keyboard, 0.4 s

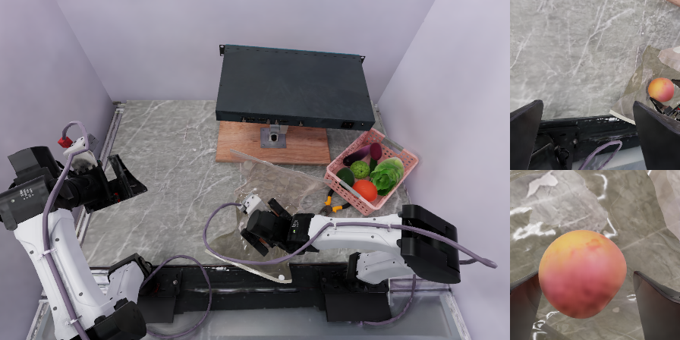R 60 807 268, -30 81 50, 67 -20 72, 87. L -301 595 291, 26 72 64, 89 -43 12, 88. Camera 855, 2 86 52, 100 -2 0

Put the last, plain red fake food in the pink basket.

R> a1 f4 w2 x39
